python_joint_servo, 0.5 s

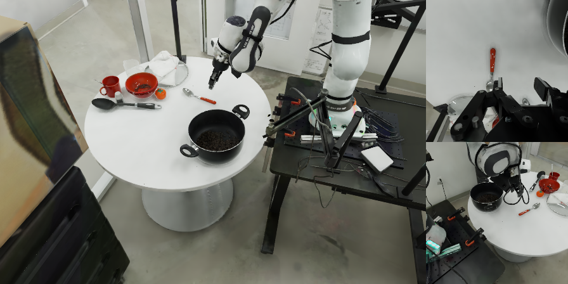R joints -7 17 -2 -148 0 181 0, 506 -74 172, 27 -4 -96, 13 99 -1, 53. Camera 205 1025 1104, 17 -62 -76, -97 -26 -1
arm.servo_j([-0.118, 0.302, -0.029, -2.575, -0.005, 3.166, 0.001])
arm.gripper.move(0.053)

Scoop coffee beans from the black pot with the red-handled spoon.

arm.servo_j([-0.212, 0.550, 0.005, -2.448, -0.012, 3.347, -0.016])
